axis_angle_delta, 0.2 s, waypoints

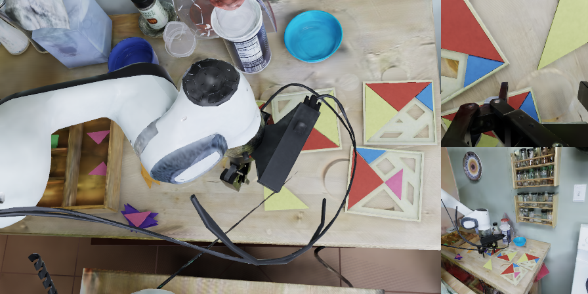R 364 -63 33, -3 1 -100, -90 43 3, 77. Camera 144 -205 856, 28 24 -93, 7 -97 -23

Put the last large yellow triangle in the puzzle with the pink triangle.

position: -2.3 -1.6 0.1; rotation: -0.06 -0.18 -0.98 8.9; gripper: 7.8
